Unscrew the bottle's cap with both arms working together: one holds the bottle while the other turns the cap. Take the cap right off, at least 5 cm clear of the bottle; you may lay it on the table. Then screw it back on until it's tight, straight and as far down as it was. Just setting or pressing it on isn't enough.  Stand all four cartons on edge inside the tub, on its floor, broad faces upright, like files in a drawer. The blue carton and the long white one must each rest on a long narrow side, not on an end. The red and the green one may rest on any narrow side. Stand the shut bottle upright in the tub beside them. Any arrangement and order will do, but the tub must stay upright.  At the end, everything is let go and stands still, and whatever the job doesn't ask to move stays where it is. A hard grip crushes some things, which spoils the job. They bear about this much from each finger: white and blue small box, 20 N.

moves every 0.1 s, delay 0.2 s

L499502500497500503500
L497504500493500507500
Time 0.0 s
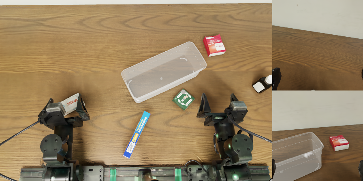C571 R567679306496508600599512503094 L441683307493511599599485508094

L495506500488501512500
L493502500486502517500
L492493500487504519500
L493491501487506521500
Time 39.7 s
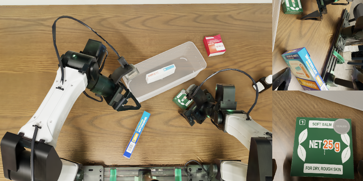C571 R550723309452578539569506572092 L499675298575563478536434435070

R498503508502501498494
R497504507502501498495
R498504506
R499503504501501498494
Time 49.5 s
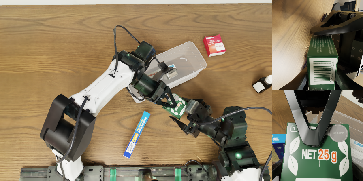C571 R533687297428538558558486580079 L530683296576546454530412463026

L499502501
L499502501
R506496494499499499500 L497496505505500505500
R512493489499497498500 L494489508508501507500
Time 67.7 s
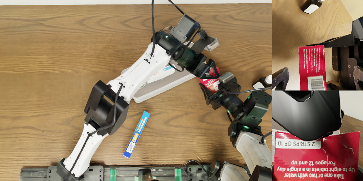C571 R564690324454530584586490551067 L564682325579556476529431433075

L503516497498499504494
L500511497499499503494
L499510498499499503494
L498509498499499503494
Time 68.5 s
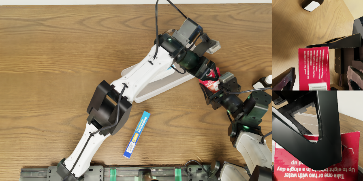C571 R564690324454530584586490550067 L566684324578557476530431434057

L498505499500499501494
L499501500500500501494
L500496500501500500494
L501494500501500499494
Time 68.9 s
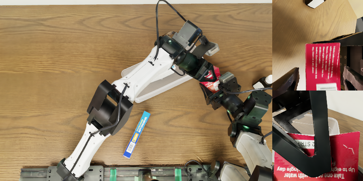C571 R564690324454530584586490550067 L565688323577559476533431436048

L501493501502500498494
L501494501501500498494
L500494500501500499494
L500495500500500499494
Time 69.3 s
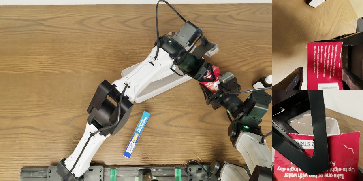C571 R564690324454530584586490550067 L565688323577559476533431436039

L500495500501500499494
L499495501501500500494
L499496501501500500494
L499495501501500499495
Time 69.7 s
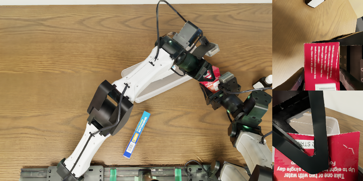C571 R564691324454530584586490550067 L565688323577559476533431436034

L499495501501500499507
L499496501
L499496500
L500496500
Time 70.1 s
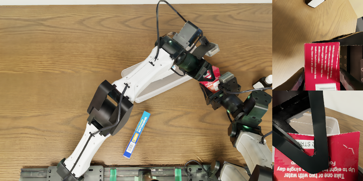C571 R564691324454530584586491550067 L565688323577559476533431436033

L500496500
L500496500
L500496500
L500496500
L500496500
L500497500
L500498499
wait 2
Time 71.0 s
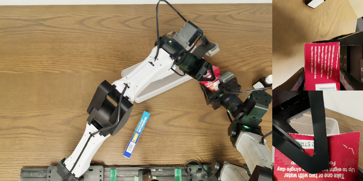C571 R564690324454530584586490550067 L565687323577559476532431435033

R500502499
R500502499
R500502499
R500502499499500500521
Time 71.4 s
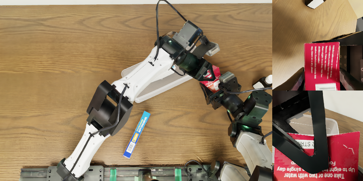C571 R564690324454530584586490551067 L565687323577559476532431435033

R500502499499500500521
R500502499499500500511
L500504500
L500505500
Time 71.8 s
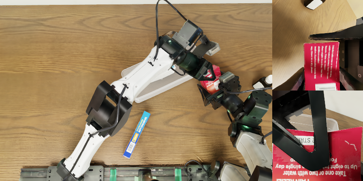C571 R564690324454530584586490551087 L565686323578559477532432434033

L500505500
R503499494 L497501504502500503500
R506496488 L494497509506499504500
R510492481 L492487518514499506500
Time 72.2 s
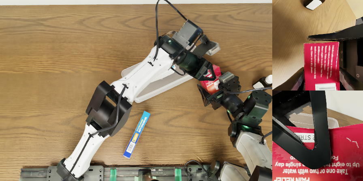C571 R565691323454531583586491551087 L565686322577559476532431435033

R511490475501497500500 L490479528522498507500
R510491475502497500500 L487476535527499508500
R506488480505496499500 L483481538528498510500
R499489488506495499500 L482486540528499511500
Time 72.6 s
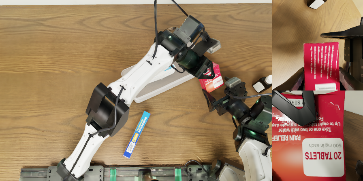C571 R570690316458534584588493547088 L562679325573566483537441428033

R496493494504495500500 L481495541527498512500
R495497496502496501500 L482511541526499514500
R496499497501497501500 L481524539524499517500
R497499498501497501500 L482534535519500518500
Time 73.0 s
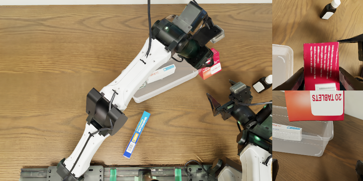C571 R571687314457531585587489549088 L558668332569572502539465415033

R497500498500497502500 L484536531515500517500
R498500498 L487534527512500515500
R499501499 L488530524510500513500
L490525520508500510500
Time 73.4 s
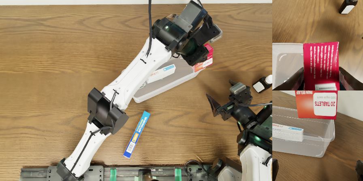C571 R570686313455530584586489550088 L554674338560579513541483410033

L491523518507500509500
L492523517506499509500
L491526516506499510500
L491527516505499510500
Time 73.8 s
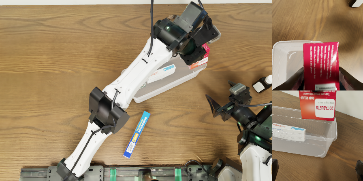C571 R570687313453530583585491551088 L553676341556581518541492409033

L492528514504500510500
L493526512503500509500
L495526510502500507500
L495524509501499507500
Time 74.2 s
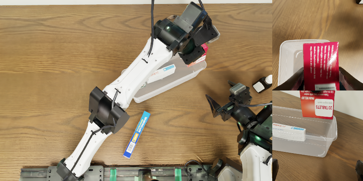C571 R570687313454530583585491551088 L552677343553582521541497409033

L495523508500499506500
L495520508500499506500
L496520507500499506500
L497517507500499504500
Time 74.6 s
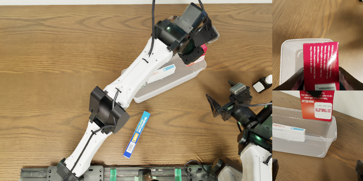C571 R570687313454530583585490551088 L551679343551583522541498409033

L498509506
L499500504
L499499503
L500499503
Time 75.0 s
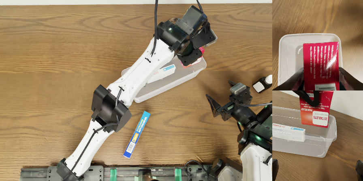C571 R570687313454530583585490551088 L551683344548585521542500409033

L500499503
hold
hold
hold
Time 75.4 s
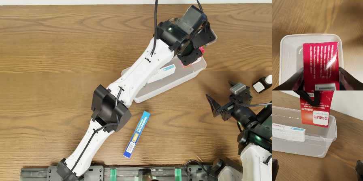C571 R570687313454530583585490551088 L550683345548585522542500409033

hold
hold
hold
hold
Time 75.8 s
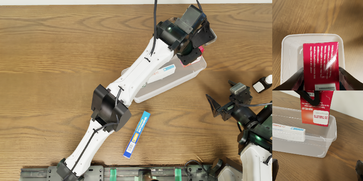C571 R570687313454530583585490551088 L550683345548585522542500409033

L498509496498500502500
L496519494495500505500
L497533494494500506500
L499544496494500505500
L500550496496500504500
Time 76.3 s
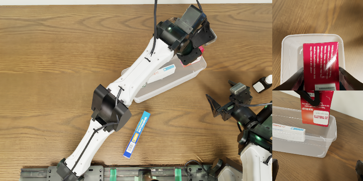C571 R570687313454530583585490551088 L550686345547586521542499409033

L497550493496500504500
L495534490496500504500
L496520492
L499513495501500500500
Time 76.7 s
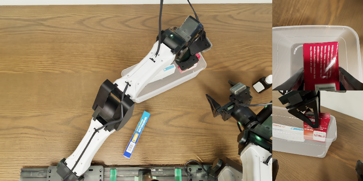C571 R570687313454530583585490551088 L550702345544588518542498409033

L498515494
L496513492
L499506494
L499505494501500500500
